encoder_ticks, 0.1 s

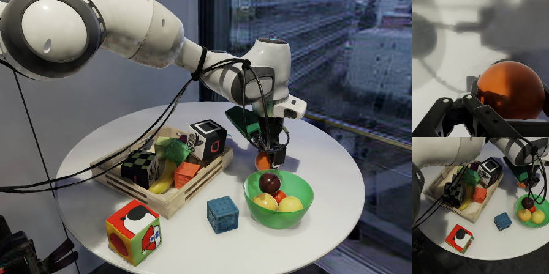R joints 1 63 -17 -58 19 125 12, 793 -123 31, 9 -2 -100, 46 89 2, 69. Camera 184 -486 492, 62 62 -48, 71 -70 0
2064,2768,1849,1383,2259,3469,2186,69

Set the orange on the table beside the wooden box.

2064,2768,1849,1383,2259,3469,2186,34
